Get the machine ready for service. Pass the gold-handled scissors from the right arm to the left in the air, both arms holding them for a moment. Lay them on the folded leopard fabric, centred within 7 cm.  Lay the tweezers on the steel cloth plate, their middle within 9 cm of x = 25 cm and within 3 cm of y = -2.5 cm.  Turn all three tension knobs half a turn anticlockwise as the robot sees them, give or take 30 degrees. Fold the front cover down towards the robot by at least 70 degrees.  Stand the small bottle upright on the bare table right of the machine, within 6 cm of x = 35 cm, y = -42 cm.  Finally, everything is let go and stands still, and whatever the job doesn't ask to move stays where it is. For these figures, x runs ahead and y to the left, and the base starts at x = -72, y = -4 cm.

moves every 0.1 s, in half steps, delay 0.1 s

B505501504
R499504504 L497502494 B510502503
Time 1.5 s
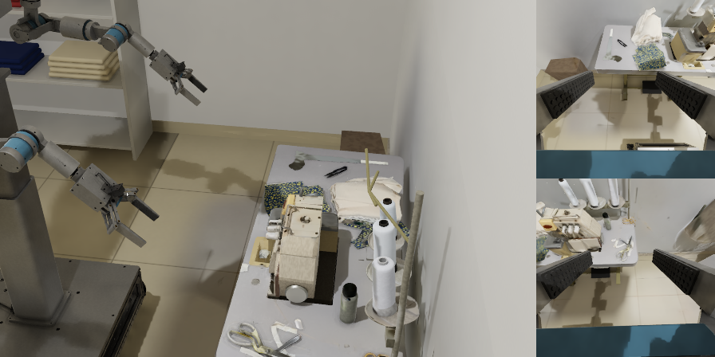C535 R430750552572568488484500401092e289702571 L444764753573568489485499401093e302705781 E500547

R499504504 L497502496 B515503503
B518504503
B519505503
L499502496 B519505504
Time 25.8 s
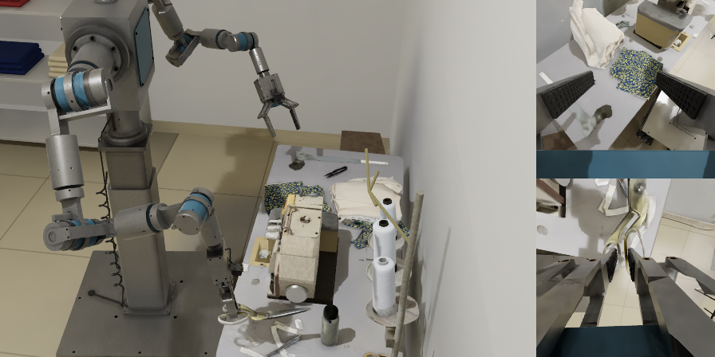C535 R474805541519598499518495402018e387745548 L515788727532574442412501452093e426738827 E500547

R476458490494436494490 L475482418500524500500
R478466500494436494490 L475482416500526500500
R480470508492436494490 L475482416500526500500
R484478518492436494490 L475482416498524500500
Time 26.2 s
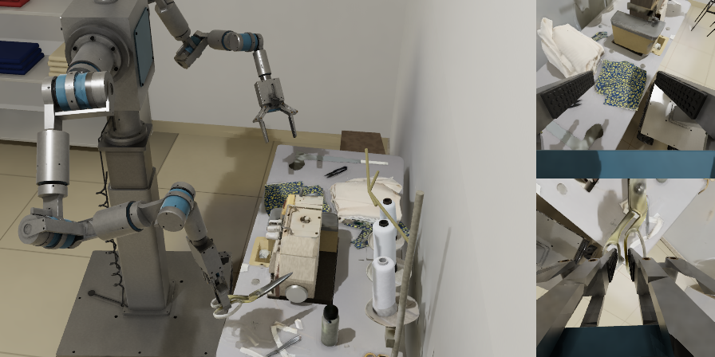C535 R470797541523597504562489423018e378738539 L509785710521575437405501470093e436737819 E500547

R486484524494436496490 L475484418498522498500
R488488532492436496490 L475488418500520496495
R491490536492436494490 L475488416500520496495
R495494554492442496490 L475490416500518494491
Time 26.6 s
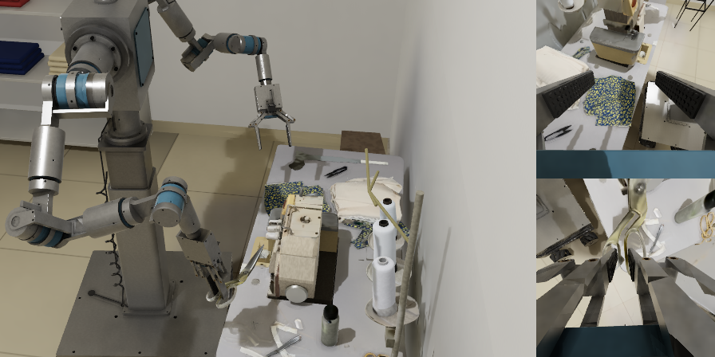C535 R468794546523597509589483457018e375734534 L504782694513574434401502483091e442736810 E500547

R499494570494450496490 L475492416500516492495
R514496596496472496490 L475494416500516492490
R524502614496494496490 L475494416500514490493
R530502623496498496490 L474498416500510488487e489524428
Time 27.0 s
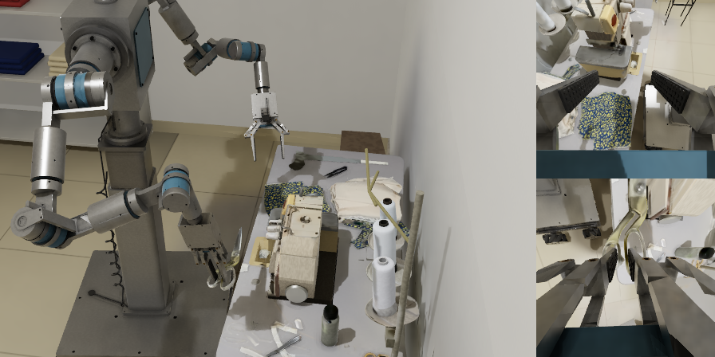C535 R469793566523597510596478483018e380737537 L498781674509574433400509497077e447737796 E500547

R528500623498498496490 L474500416500510488492e479532422
R530500623498498494490 L470504417498508488486
R528502623 L472504417498508486491
R528500623496498496490 L475504422498508486486
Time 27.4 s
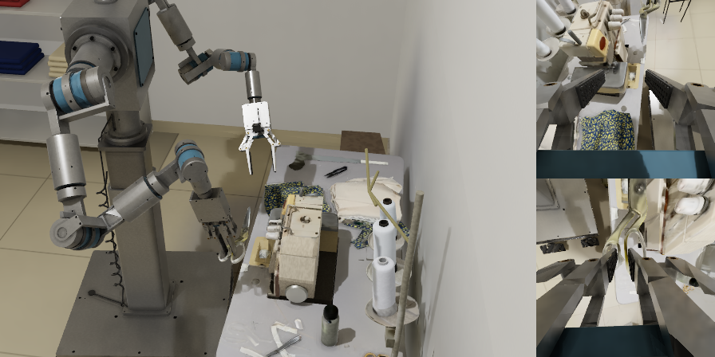C535 R473794588525596509596476484018e392746548 L494781659511572432402517502063e444741783 E500547

R530500623 L477502426498506488492e469520433
R528500613498498496490 L481502440500504490490e465522437
R524500600 L483502450500504492495
R515500568 L489502468500504494495
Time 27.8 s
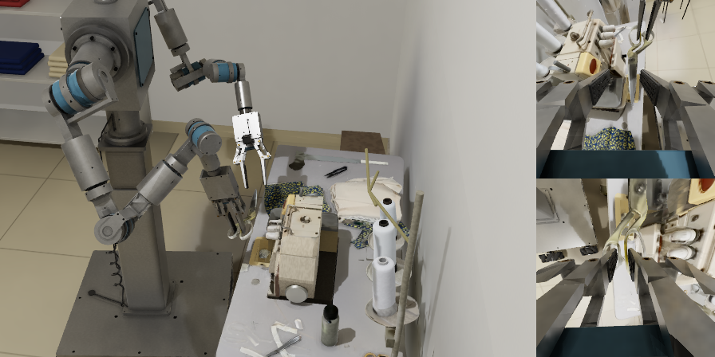C535 R478795612527596507595474486018e406752564 L489781645514571431404526506048e440744772 E500547

R509500542498500498490 L492502480
R504500522 L498500492e488508486
R502500504 Le488508492
hold
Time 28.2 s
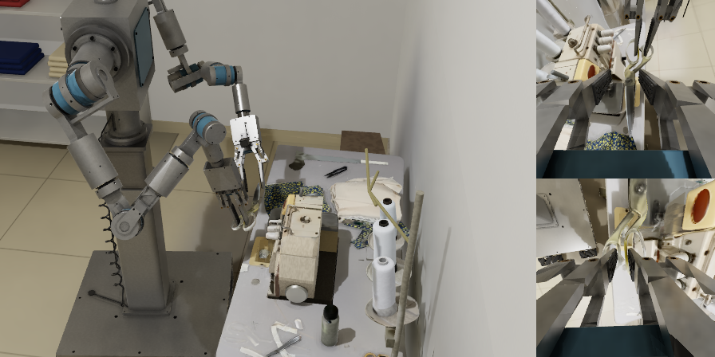C535 R480795619528596505595473486018e411753570 L488782642515570431404527507045e438744768 E500547

hold
hold
L500510496
L500520490498498500500
L500530486
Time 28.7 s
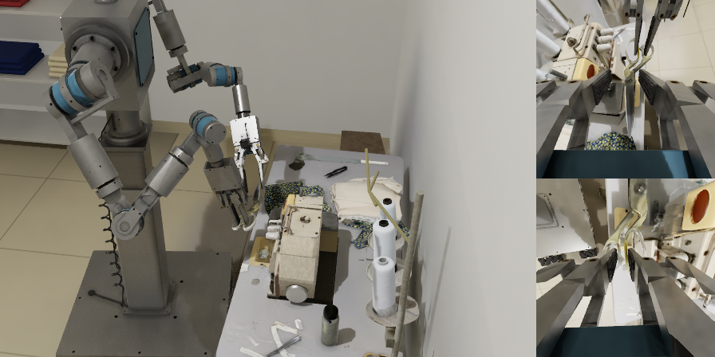C535 R480795619528596505595473486018e411753570 L489783641515570430404527507045e438744767 E500547

L498534484
L498534482500498500500
L500534482498496500500e474514480
L500528484e476512482
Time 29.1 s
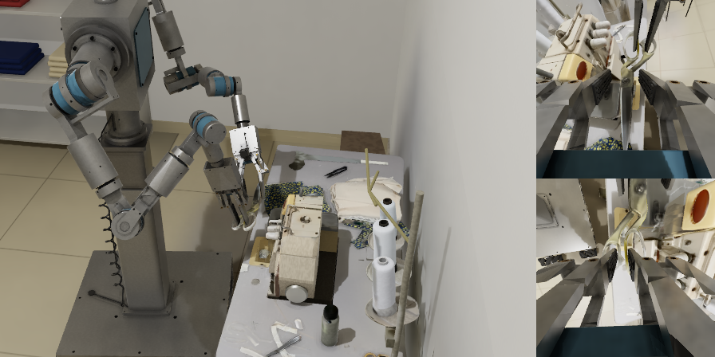C535 R480795619528596505595473486018e411753570 L488790638516570430404528505045e435746766 E500547

L498524486
L500514494500500500460
L500504500500500500460
L500500500500500500468
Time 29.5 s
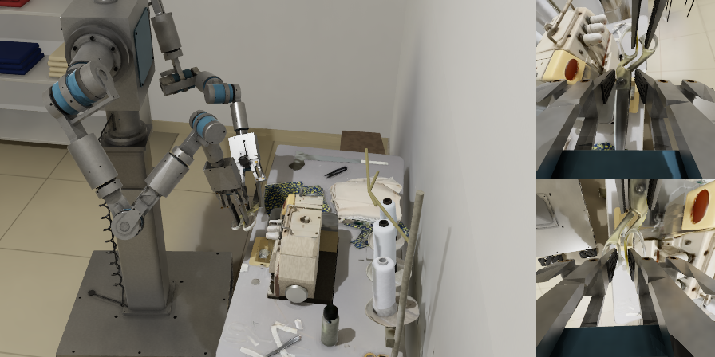C535 R480795619528596505595473486018e411753570 L488794636517569430404528505026e432747763 E500547

L500502500500500500475
L500502500500500500475
L500502500500500500475
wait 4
R500500500500500500514
R500502500500500500510
R500502500500500500508
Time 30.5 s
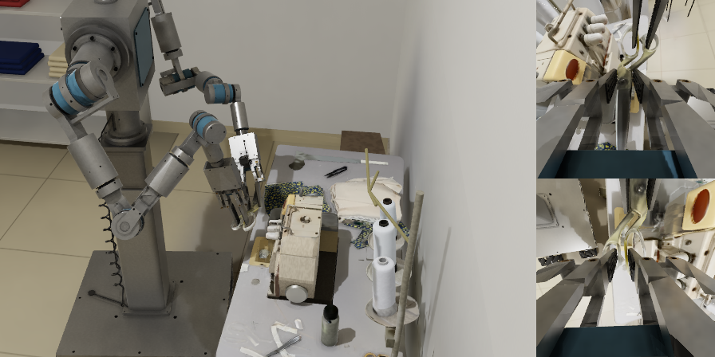C535 R480795619528596505595473485025e411753570 L488794636517570430404528505026e432747763 E500547

hold
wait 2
R498488500
R494476500
R488460494502502502500
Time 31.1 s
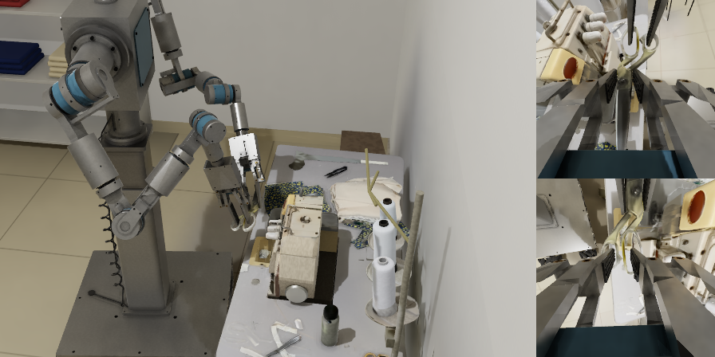C535 R480792619528596505595473486026e413752570 L488794636517570430404528505026e432747763 E500547

R484448486
R489472446504512508500 L506498512
R492500408506520514500 L514498524
R494512384508524518500 L531496553
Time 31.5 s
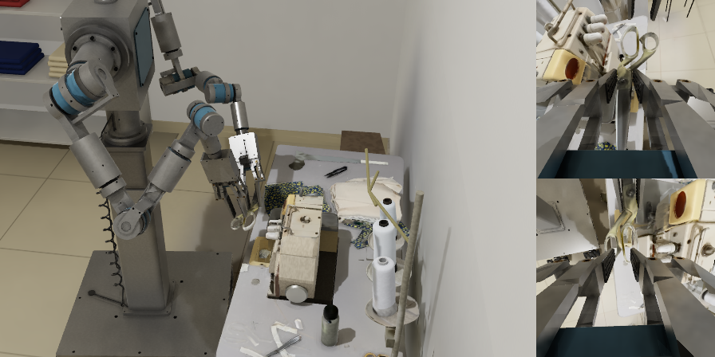C535 R478785613525597507595477479026e415751569 L489794637516569430404527505026e433747765 E500547

R494514378508526520500 L545494575
R502522378508528520500 L558496595
R510528380508528518500 L562496607500498502490
R526538386504528514500 L564510611502496506490
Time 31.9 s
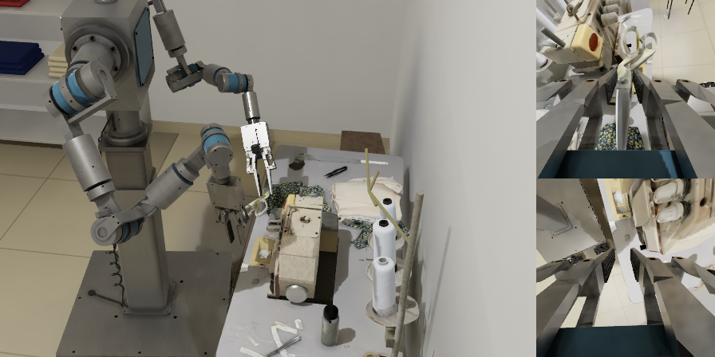C535 R478790585511599510591495458026e411747557 L500792657516570430404527504026e437746778 E500547

R538546393502528512500 L562524609502496510490
R550556405500528508500 L558540605502496516490
R560560413498526506500 L556550601502494520490
R567566421498526504505 L554558597502492522490
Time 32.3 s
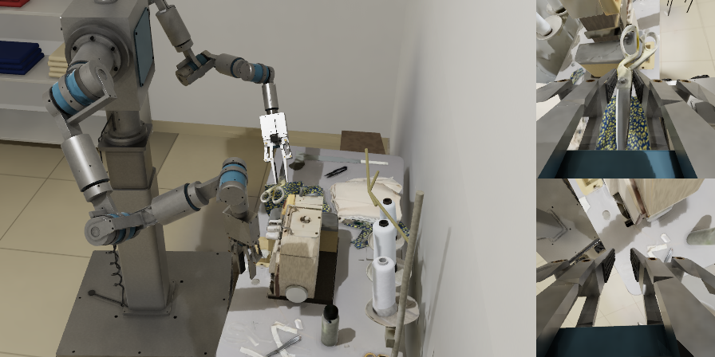C535 R488802564506599510580501440026e413743552 L512800679511572432401517503026e443741789 E500547

R571568427498526502505 L552564593502492524490
R573568429496524502506 L541564577502494520490
R573568429496524504500 L535558561500494516490
R565560437496522504500 L521558536500496510490
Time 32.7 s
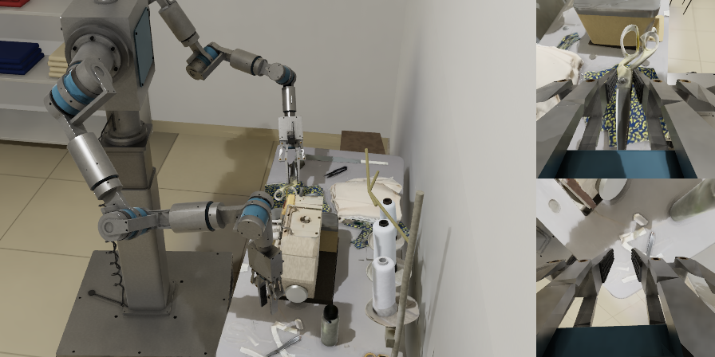C535 R501814549505600506569501427030e421740553 L520813695504575434400504499026e448736791 E500547

R559552447496518502500 L510556514
R541534465498512500500 L502542500
R526520480500508500500 L500530498
R512510490 L500522498
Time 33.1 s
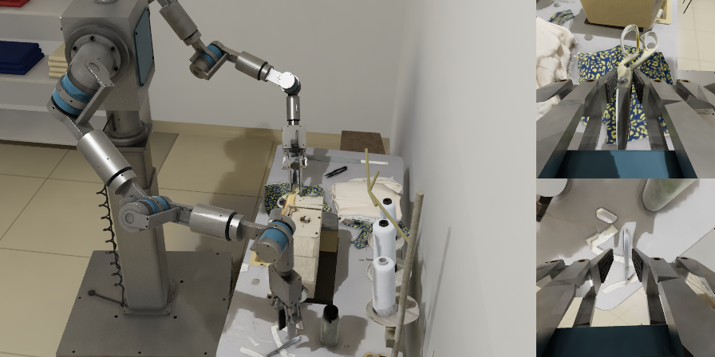C535 R511824539504600504560501420031e432734556 L522824699502575434400501498026e451733787 E500547

R506502496 L500520500
L500512500
hold
hold
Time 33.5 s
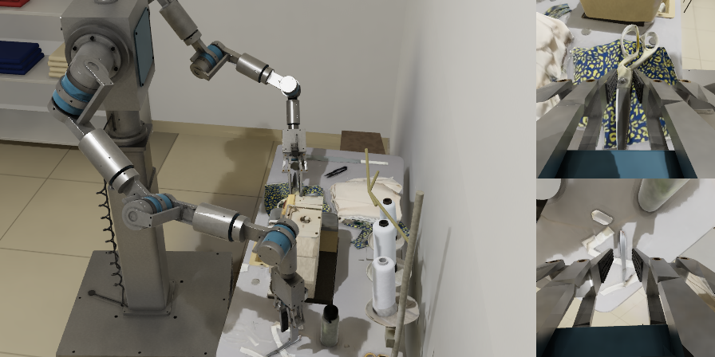C535 R512824539504600504559501419031e434733556 L522827699502575434400501498026e452733785 E500547

hold
R500512500500498500500 L500500500500500502517
R500522500 L500500498500500502517
R500530500498496500496 L500484502500500500515
R500532500 L498472508
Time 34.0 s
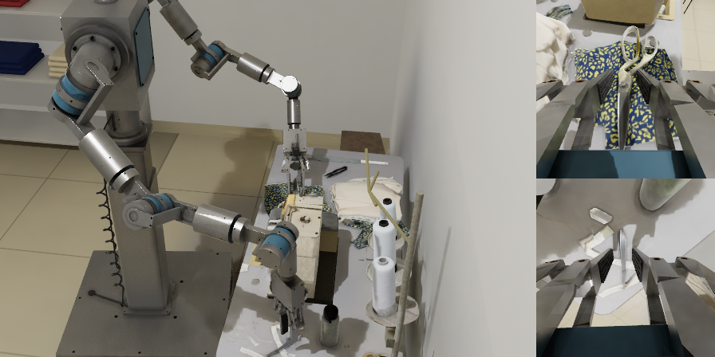C535 R512828539504600504560500420031e434733557 L523824698502574433400501497040e452732786 E500547

R500526502500498500495 L498456518
R500518500 L498442522500498500500
R502516500 L497438540500490500512
R502514500 L495442556500484500512
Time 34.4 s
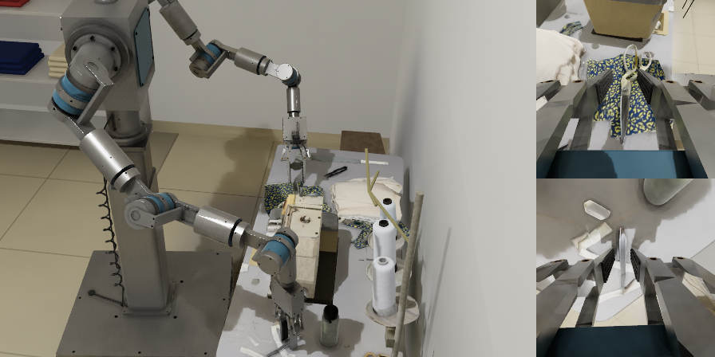C535 R512832538504600504561500421027e435733558 L523813701504574433400501495042e449735793 E500547

R500508502500500500473 L494444580502474500527
R500502500500500500473 L490442596502466500521
R502502500500500500485 L490450598502466500529
R500502500500500500489 L492454590502468500518
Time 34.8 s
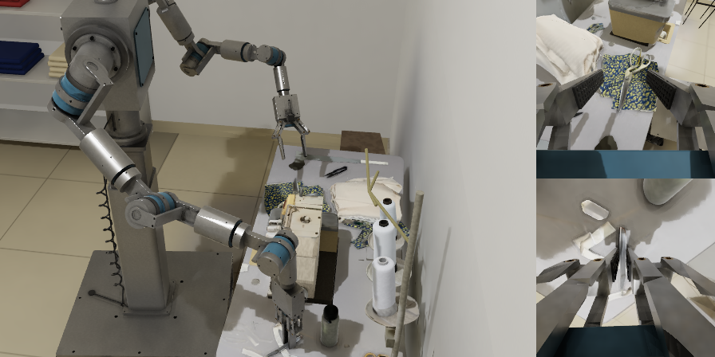C535 R513833538504600504561500421011e435733558 L521798719520574436404500471076e436740811 E500547

R500500500500500500489 L493468562502478500517
R500500500500500500489 L497482540500488500508
L498496520500494500505
L500502506
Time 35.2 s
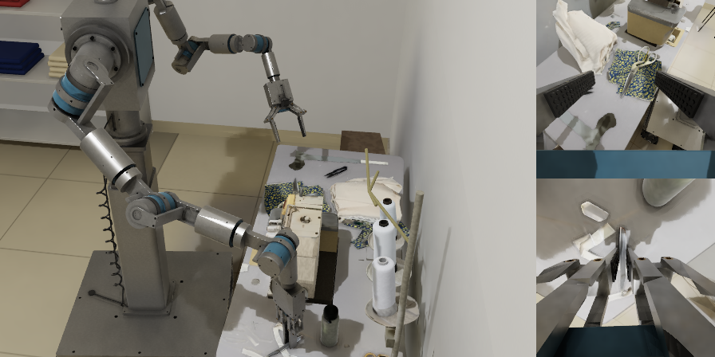C535 R513833539504600504561500421011e435733558 L520793729528574438408501460092e428742819 E500547

L500504502
L502504502
L502504502
L502504502
hold
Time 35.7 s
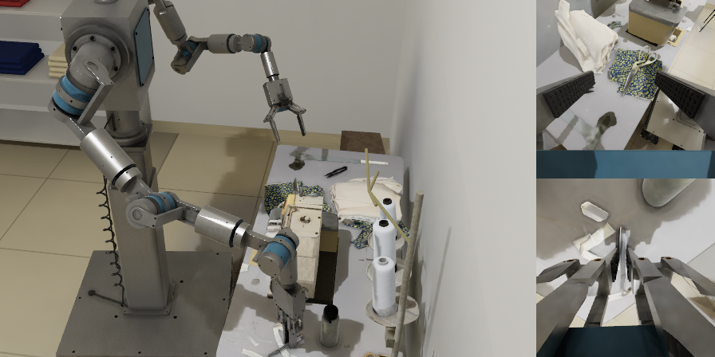C535 R513833539504600504561500421011e435733558 L520793729528574439408501460092e428742819 E500547

hold
hold
R500488500
R500474500
R492454504500504500490
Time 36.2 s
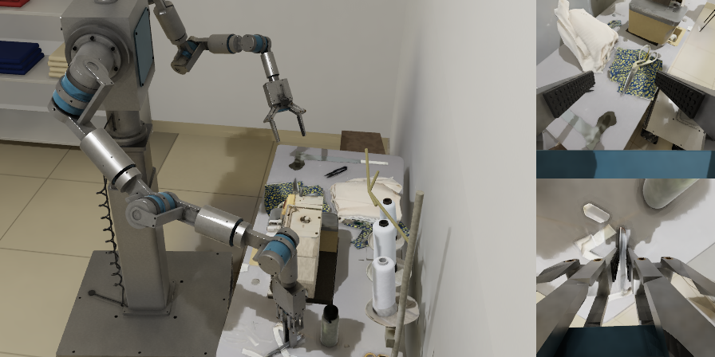C535 R513831540504600504562500421011e434734557 L520793729528574439408501460092e428742819 E500547

R486440510502508498490
R456436525502522496490
R431434539502536494490
R417436551504542494490
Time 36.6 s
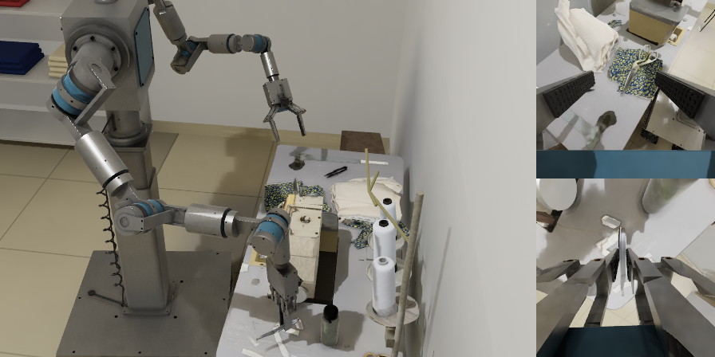C535 R508818544507600504551499414011e426738556 L520793729528574439409501460092e427742819 E500547

R415436559504546492490
R429446581502546492490
R445456599502546492490
R474470616502542490490
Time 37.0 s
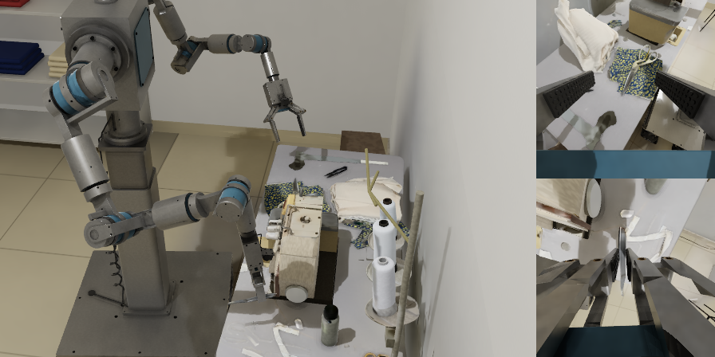C535 R491804560516599501512499401011e410748560 L520793729527574439408501460092e428742819 E500547

R490482622500538492490
R501490628498526494490
R505492630498520494490
R507494630496512496490
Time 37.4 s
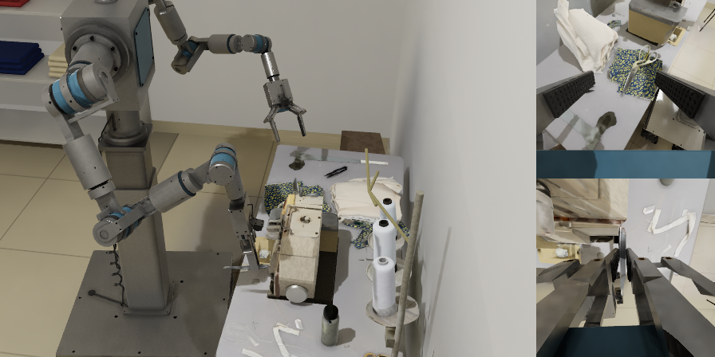C535 R490801583520598496490499401011e408754574 L520793729527574439408501460092e428742819 E500547

R509494628494506498490
R511496628494502498490
R511496630494498498490
R511496630494498498490
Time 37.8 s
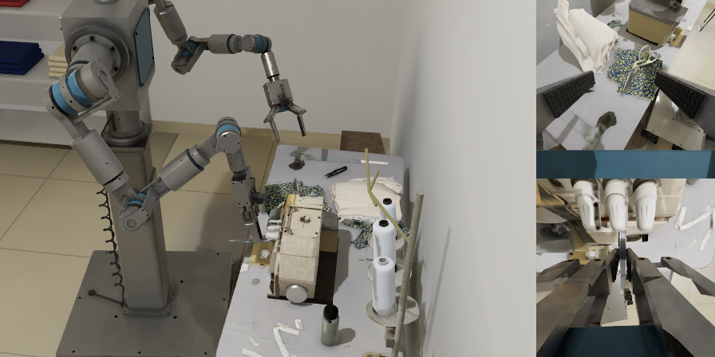C535 R491800609521597491484495401011e414755592 L520793729527574439408501460092e428742819 E500547

R510496628494498500490
R510498628494498500490
R512496628492498498490
R536496607494498498490
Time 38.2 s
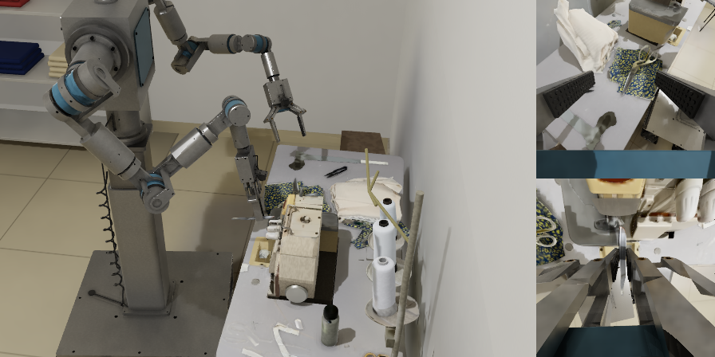C535 R493800636521597486485489402011e420752610 L520793729527574439408501460092e428742819 E500547

R558498585496498498490
R577498541
R586498506e570456499
R572502495e560464485
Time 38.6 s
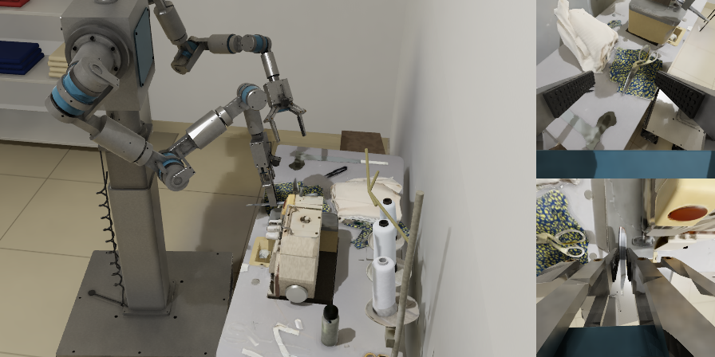C535 R508800650522596484486487402011e430743621 L520793729527574439408501460092e428742819 E500547

R552506491
R530514495
R516520498
R508520498
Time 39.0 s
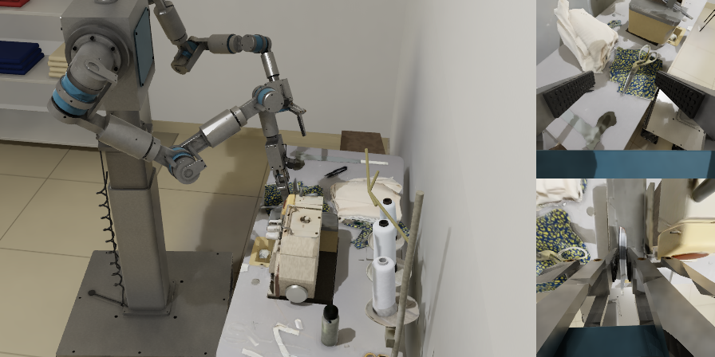C535 R515803649522596484486487402011e436739619 L520793729527574439408501460092e428742819 E500547

R504518500
R502512500500500500514e510498490
R502504500500500500508e512496490
R502500498498500500506
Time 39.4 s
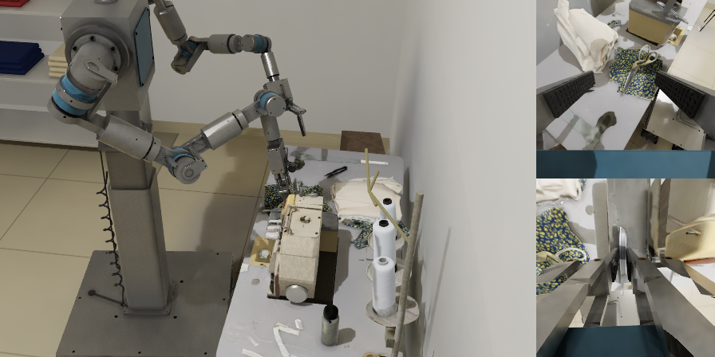C535 R516805649522596484486487402018e437739619 L520793729527574439408501460092e428742819 E500547

hold
hold
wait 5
R492488500
R486476502
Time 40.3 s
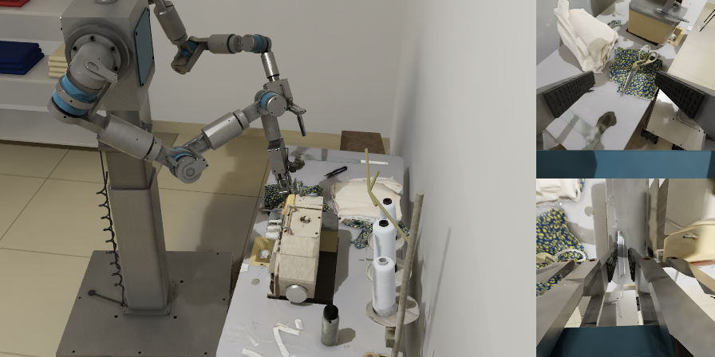C535 R516804649522596484485487402018e437739618 L520793729527574439408501460092e428742819 E500547

R470464503
R456454501
R426466495520504486500e435562445
R402476492541510469500e368604406
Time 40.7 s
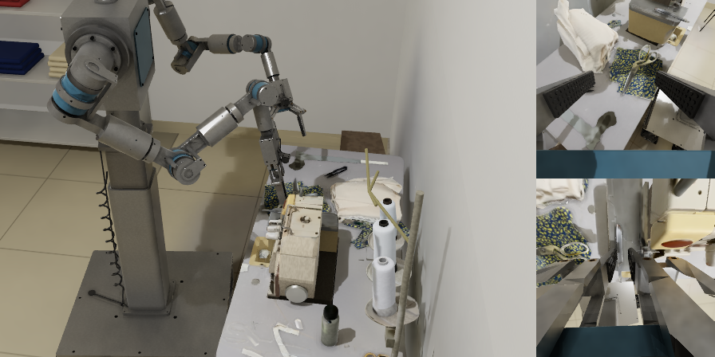C535 R509796650525596487485491402018e432742615 L520793729528574439408501460092e428742819 E500547

R406492473541512461500
R428494465535512454500
R454500465534516458506
R472502464534520466506
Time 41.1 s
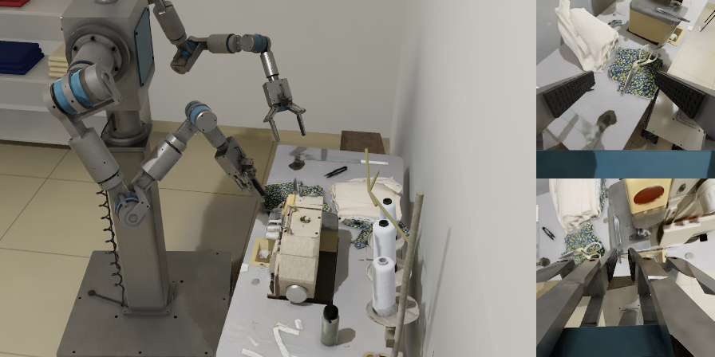C535 R492792645556582512478529407019e395759593 L520793730528574439409501460092e427742819 E500547

R488504464532520472508
R494502466532518476506
R497502464534520477507
R495502466534518479505e383460462
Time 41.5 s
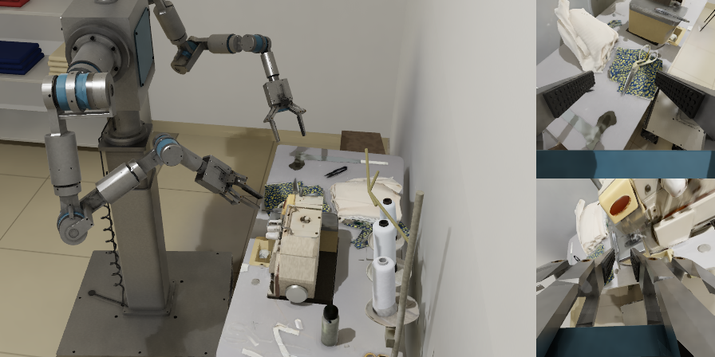C535 R492791639572567520473553420027e368758578 L520793729528574439408501460092e428742819 E500547

R495502466536520481507e392458480
R497504466540524481505
R497502468544526481507
R496502468548528483505
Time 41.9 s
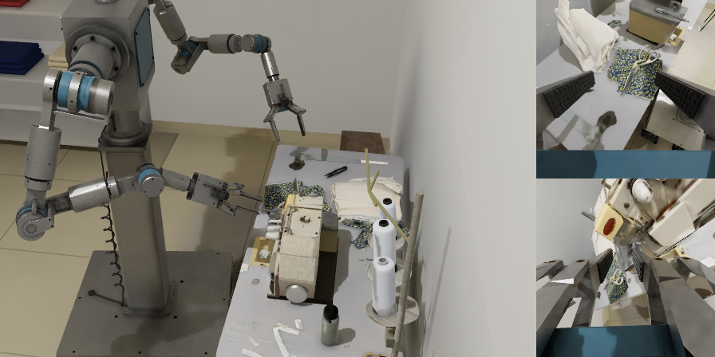C535 R492791631586546523471580448034e346749575 L520793729528574439408501460092e428742819 E500547

R497500466552532481507
R497500466554534481505
R498500468554536479506
R499498466556540477505
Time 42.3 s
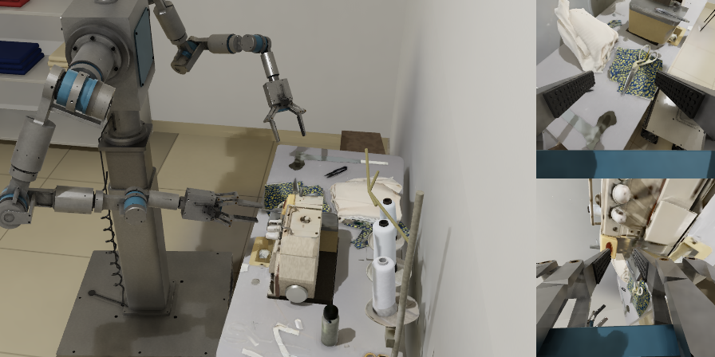C535 R492791625595527516475596485040e336745584 L520793729528574439408501460092e428742819 E500547

R499498466554540473507
R499498468550540471505
R500496474538530475505
R502496482524520480500e530518530
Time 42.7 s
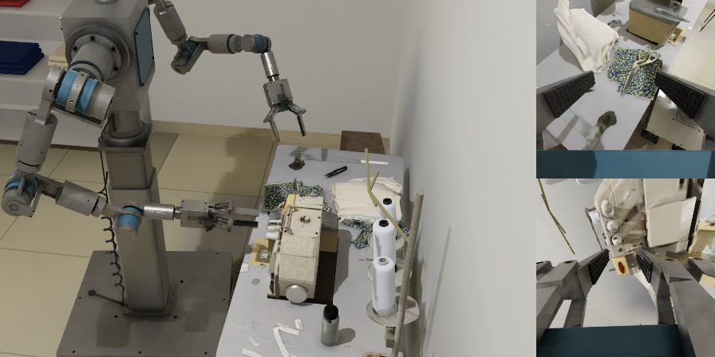C535 R491790618600504493498595530047e336746603 L520793729528574439408501460092e428742819 E500547

R502498490510510490500e518512508
hold
hold
hold
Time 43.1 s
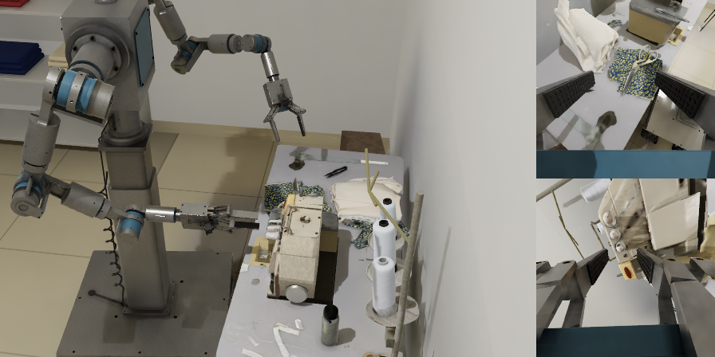C535 R492790616599501489503594534048e339748605 L520793729528574439408501460092e428742819 E500547

hold
R514494498516500498482
R526488496532500495482
R534492495540500495488
R536498495544500495500
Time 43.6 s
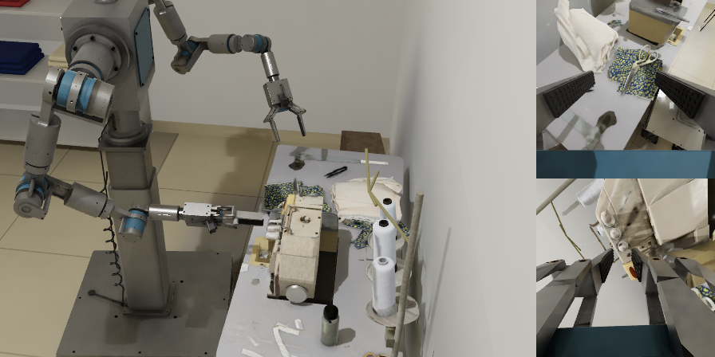C535 R496788615599500488506585552030e342749604 L520793729527574439408501460092e428742819 E500547

R532498493538500495500
R526498496530500496500
R516500496518500498479
R508500498510500500479
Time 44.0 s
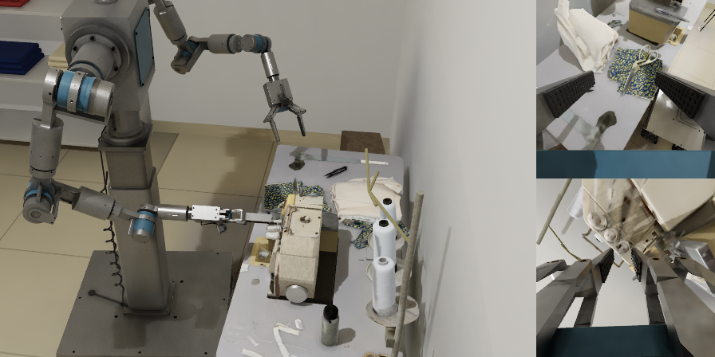C535 R501788614599500488509571570022e345751602 L520793729528574439408501460092e428742819 E500547

R504502500494500502487
R502502500480500502491
R500504500442500507491
R500504500410500510491
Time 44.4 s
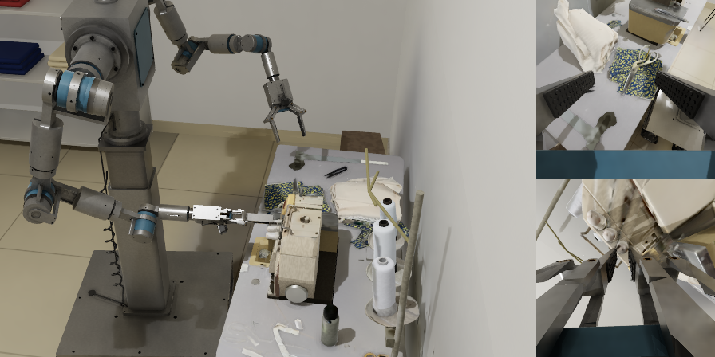C535 R501788615599500489506585552019e345751604 L520793729527574439408501460092e428742819 E500547

R500506498396500512490
R500506498390500514490
R500504498392502512490
R500504496394502512490
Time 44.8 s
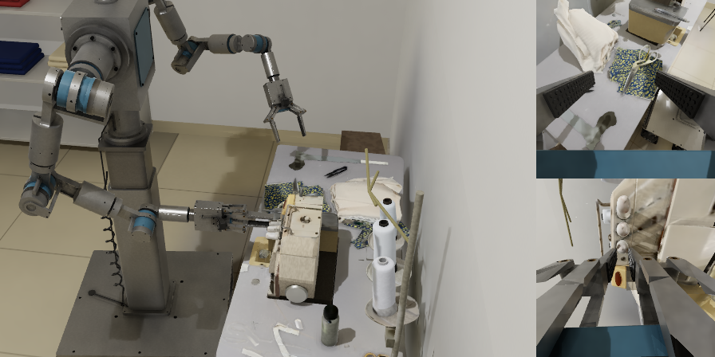C535 R501790615599501489496596474019e345750611 L520793729527574439408501460092e428742819 E500547

R500504496414500510490e500496518
R500502498434500507490e500498508
R500500498462500505514
R500500498486500502513
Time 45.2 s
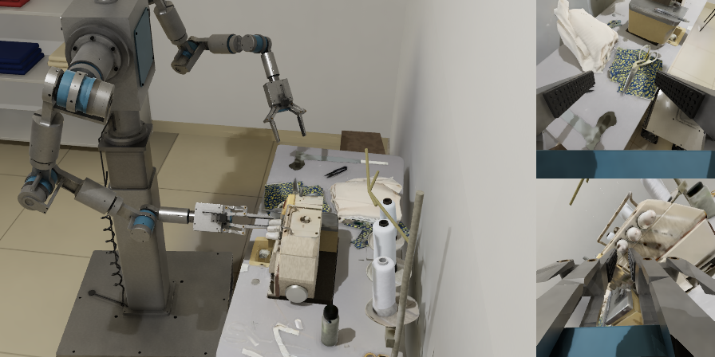C535 R501791614599501489492572432019e345749615 L520793729527574439408501460092e428742819 E500547

R500496498532500495510
R500498502572500491500
R500498502594500488500
R500498500608500488500
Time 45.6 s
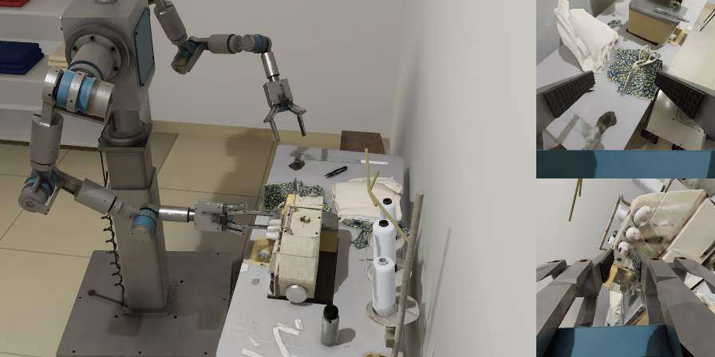C535 R502789614599500488496595469029e345750611 L520793729527574439408501460092e428742819 E500547

R500496500612500488500
R500496498610500488500
R500498498600500488500
R500498498592500488500
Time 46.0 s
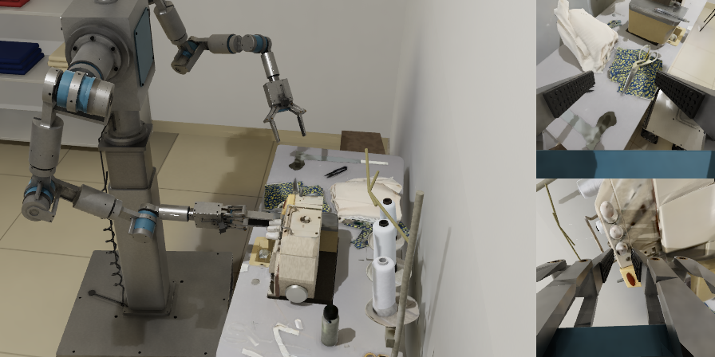C535 R501789614599501488504591541029e346751604 L520793729527574439408501460092e428742819 E500547

R502500498558500493480e509508468
R502500498524500498480e506506480
R500500500498500500487
R500502500480500502491
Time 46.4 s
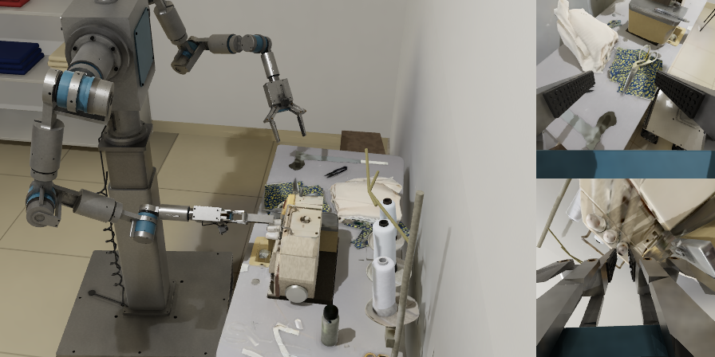C535 R502788614599500488508572569019e347752600 L520793729527574439408501460092e428742819 E500547

R500504500442500507491
R500504500410500510491
R500504500398500512490
R500506500392502514490
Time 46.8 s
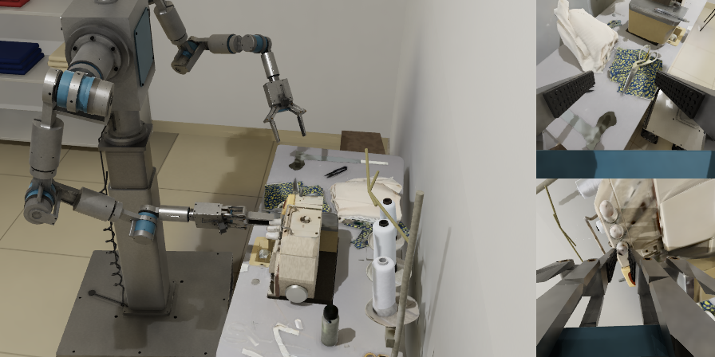C535 R502789615599500489503597526019e346752603 L520793729527574439408501460092e428742819 E500547

R500506498390502512490
R500504496392500512490
R500504498414500512490
R500502498434500509490
